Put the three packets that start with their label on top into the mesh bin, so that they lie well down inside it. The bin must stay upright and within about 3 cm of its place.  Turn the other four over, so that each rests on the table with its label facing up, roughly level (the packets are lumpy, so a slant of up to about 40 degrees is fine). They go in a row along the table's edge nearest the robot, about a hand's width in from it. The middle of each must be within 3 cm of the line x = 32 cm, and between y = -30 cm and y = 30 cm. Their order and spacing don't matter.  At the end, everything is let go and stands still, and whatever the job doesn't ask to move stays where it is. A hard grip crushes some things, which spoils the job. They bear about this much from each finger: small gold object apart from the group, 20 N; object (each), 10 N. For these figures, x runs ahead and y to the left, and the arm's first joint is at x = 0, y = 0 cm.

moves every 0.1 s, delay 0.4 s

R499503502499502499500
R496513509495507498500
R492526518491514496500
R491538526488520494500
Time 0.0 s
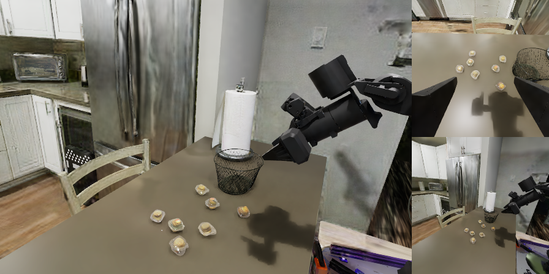C521 R541555380434565537547498588086

R492547531487525493500
R494553532487529492500
R497556532489531492500
R500555529492530492500
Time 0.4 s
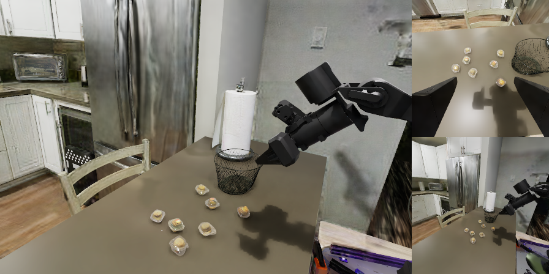C521 R538565386444573540561504579086

R503551525494528493500
R504542521496524494500
R504533515497518495500
R503520509499511497500
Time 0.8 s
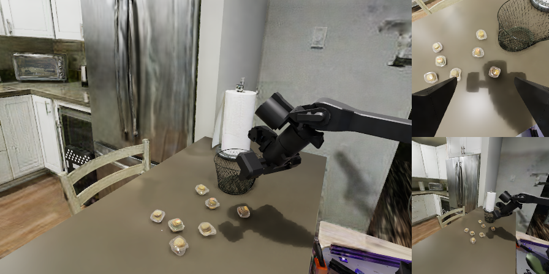C521 R538587398471584546588504547086

R501507504500504499500
hold
hold
hold
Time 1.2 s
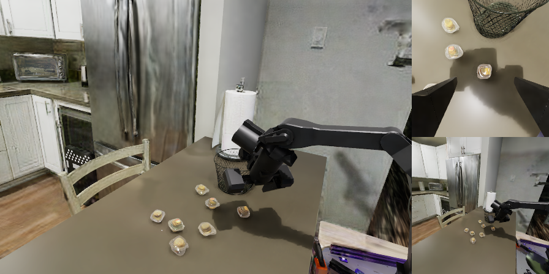C521 R540601404490587548598499522086

hold
R498512506498503501500
R495536517493509500500
R497545521492510499500
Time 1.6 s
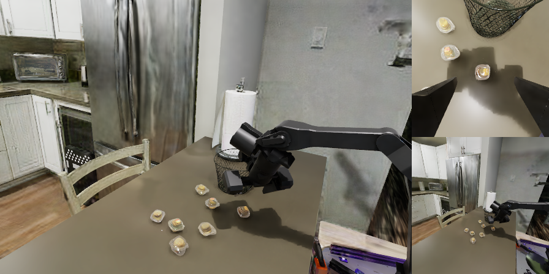C521 R540601404491587548598498522086

R499526512495506500500
R499505503
hold
hold
hold
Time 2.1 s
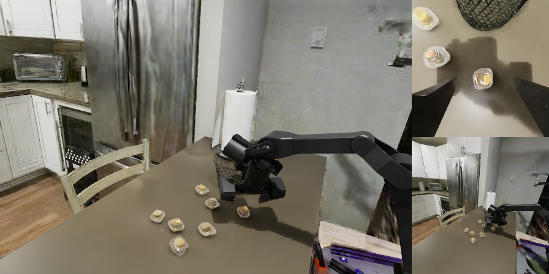C521 R539614410496591542599500511086

R500508500
R499523502499500499500
R499528502498500499500
R500517501
R500504500
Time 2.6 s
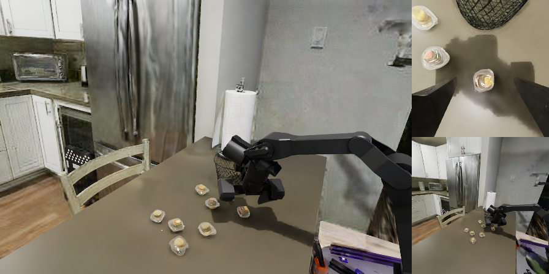C521 R539614410495591542599500511086

hold
hold
hold
hold
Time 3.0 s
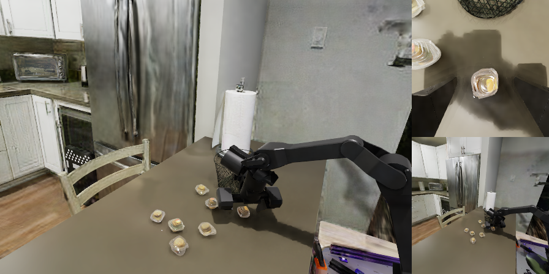C521 R538622410496591540599499511086

R500500500500500501495
R500501500500500500495
R500500500500500500495
R500500500500499500495
R500501500500500500495
R500500500500500500495
R500499500500500500495
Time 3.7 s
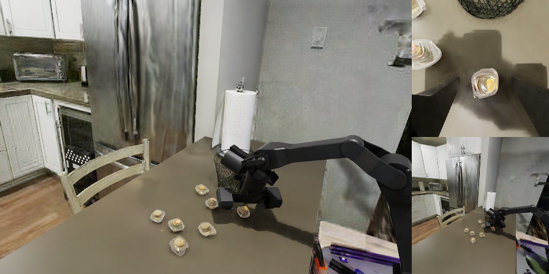C521 R538621410496591540599500511079

R500500500500500500495
R500500500500500500495
R500500500500500500495
R500500500500500500495
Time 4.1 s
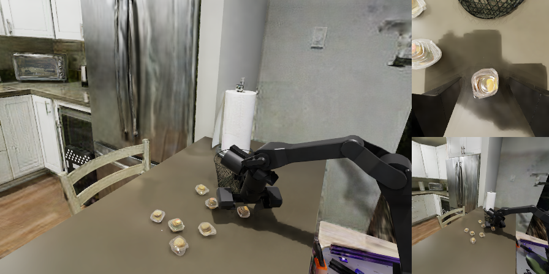C521 R538621410496591540599500512062

R500500500500500500495
R500500500500500500495
R500500500500500500495
R500500500500500500495
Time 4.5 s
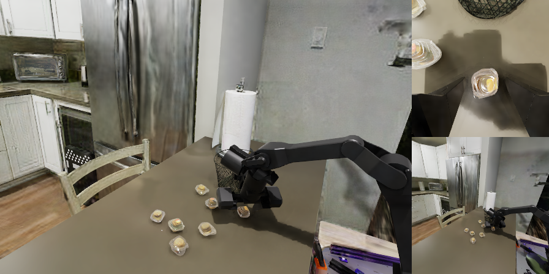C521 R538621410496591540599500512054

R500500500500500500495
R500500500500500500495
R500500500500500500495
R500500500500500500495
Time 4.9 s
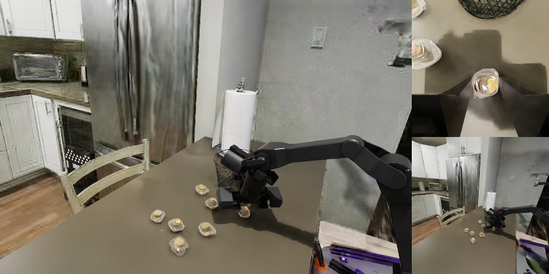C521 R538621410496591540599500512045

R500500500500500500495
R500500500500500500495
R500500500500500500495
R500500500500500500495
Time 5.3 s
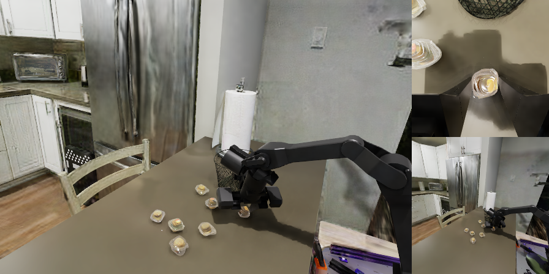C521 R538621410496591540599500512033

R500500500500500500508
hold
hold
hold
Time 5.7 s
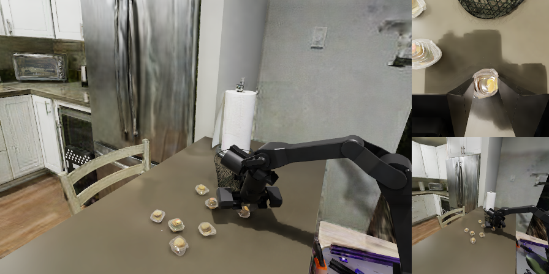C521 R538621410496591540599500512032

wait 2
R499495502501499500500
R496481509502495500500
R494463517505489500500
R495448522507485500500
R497439523509484500500
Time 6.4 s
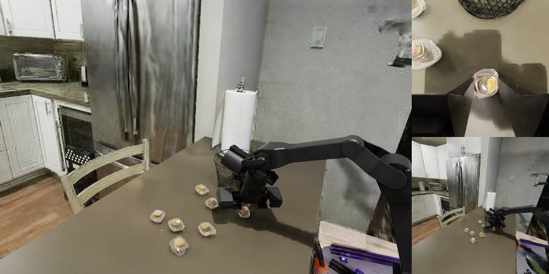C521 R538621410495591540599500512032

R500436522510484499500
R504441518510485499500
R506452512509488499500
R504471507506492499500
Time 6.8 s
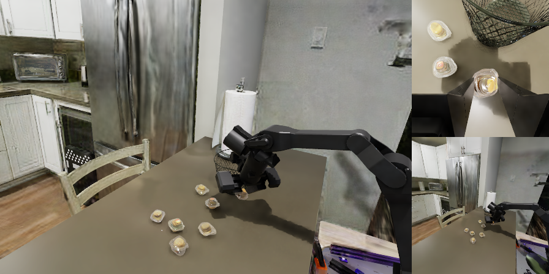C521 R536603419487588546595498530032

R502488503502497499500
R500498501
hold
hold
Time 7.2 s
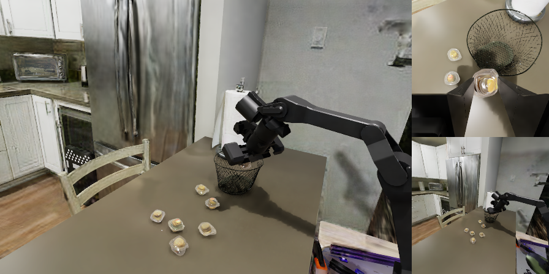C521 R537585424480583553589493544032

hold
hold
hold
R501502515499498501500
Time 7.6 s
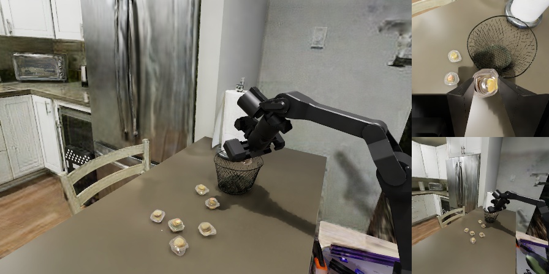C521 R537583425480582553589492546032

R507507547498494504500
R516511574499491506500
R518510565500492505500
R510504531500496503500
R500500505
R498500499
hold
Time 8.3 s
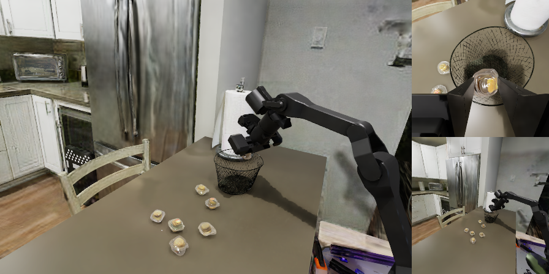C521 R543587448470582549585499553032

hold
hold
hold
hold
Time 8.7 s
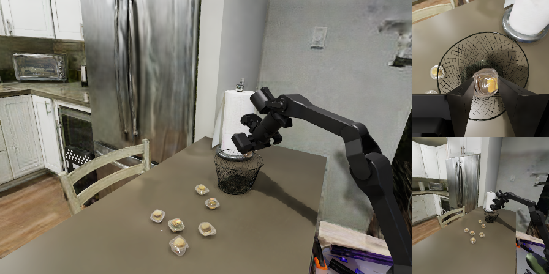C521 R543587449469582548584500554032

R494516508499499499500
R482547521497497499500
R481558524496496498500
R489536512497497499500
R498508503
R499497500
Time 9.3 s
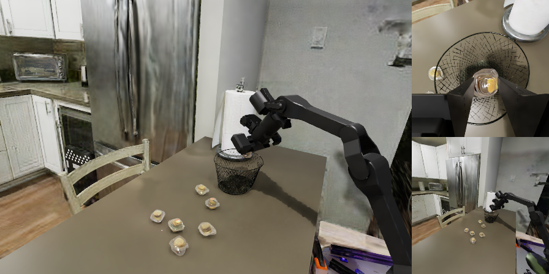C521 R540594453469583547583500555032

R499498500
hold
hold
hold
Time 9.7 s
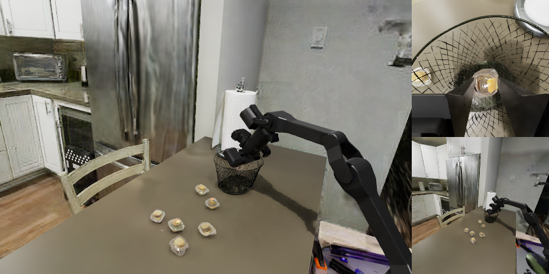C521 R538604456468584544582501558032

R499505502
R498509503499500499500
R498509503
R499504501499500500515
R500500500500500500515
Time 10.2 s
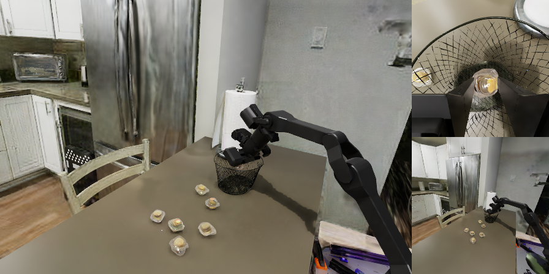C521 R538604456468584544582501558032

R500500501500500500508
hold
hold
hold
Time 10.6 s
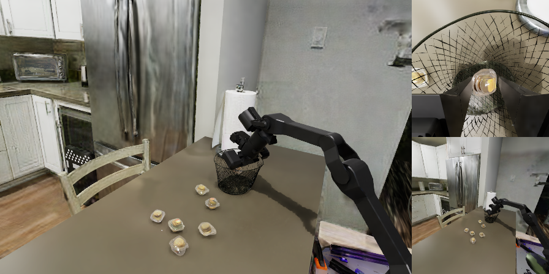C521 R537607456469585543582501558044

hold
R501493498500500500519
R504489496501501500519
R504486495501501500508
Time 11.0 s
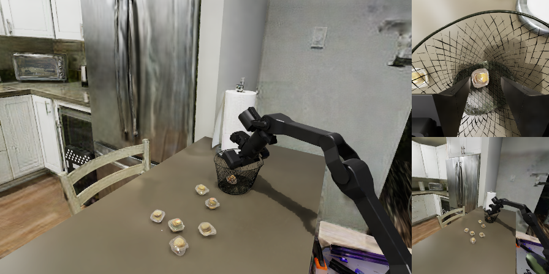C521 R537607456469585543582501558045

R504486495
R504486495501501500500
R504486495
R504489496501501501500
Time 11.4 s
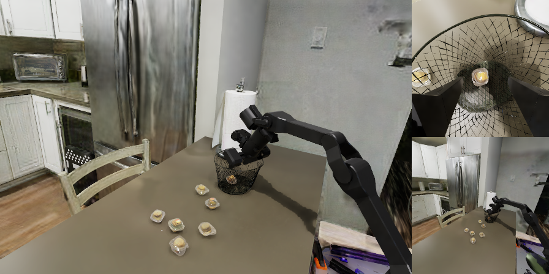C521 R538603455468584544582501557064

R503494498
hold
hold
hold
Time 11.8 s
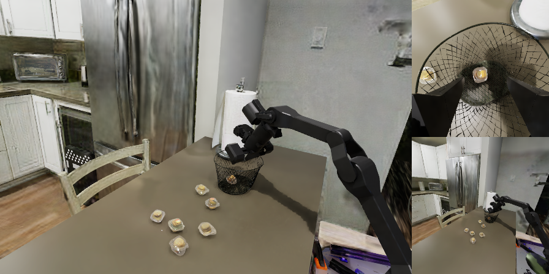C521 R539598453468584545582501557063

hold
R504489496501500500500
R510469487503502500500
R513464484503503501500
R508478491
R502496498
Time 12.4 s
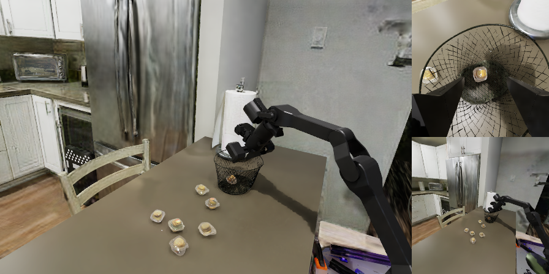C521 R540597453468583545583501556063

hold
hold
hold
R485502486
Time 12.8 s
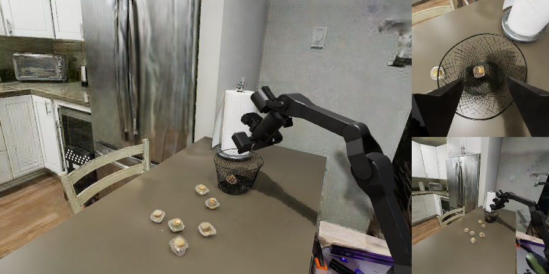C521 R543587449469582549584500554063

R454506452499499500500
R433510423499498500500
R446508430
R476503466
R497500494
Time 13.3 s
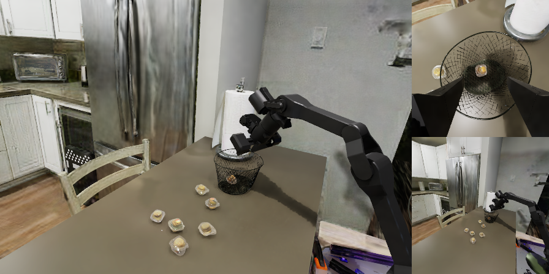C521 R536588442469582548584500554063

R502499502
hold
hold
hold
